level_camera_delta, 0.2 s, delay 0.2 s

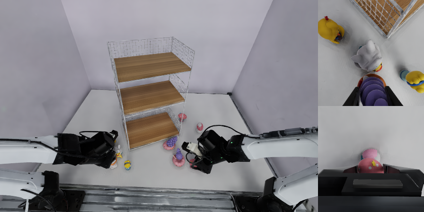R 184 635 322, -37 90 22, -52 0 -86, 39. L -202 599 330, 19 87 46, 93 -1 -37, 33. Camera 672, 2 66 75, 100 -2 0

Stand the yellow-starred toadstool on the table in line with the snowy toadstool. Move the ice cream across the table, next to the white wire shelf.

R501479500499500500461 L498480500500500500467
